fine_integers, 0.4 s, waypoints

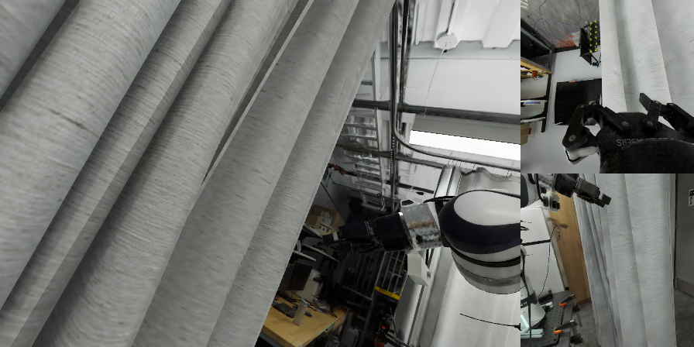R 442 -159 513, 84 -1 -55, 2 100 2, 88. Camera 200 439 474, 66 -72 20, -73 -55 41
44209,-15891,51297,360,21506,61,8780

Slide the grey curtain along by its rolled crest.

44110,-16169,50221,174,21845,-117,8779
